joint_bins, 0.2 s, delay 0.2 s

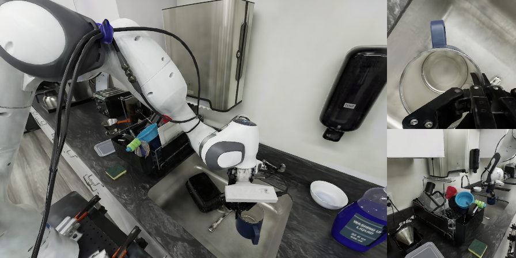R joints -20 34 -22 -114 0 143 -68, 419 -418 47, -17 -12 -98, -47 88 -2, 6. Camera 67 -469 605, 72 46 -52, 53 -85 -3

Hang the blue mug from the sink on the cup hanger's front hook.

141 108 124 131 125 94 178 1
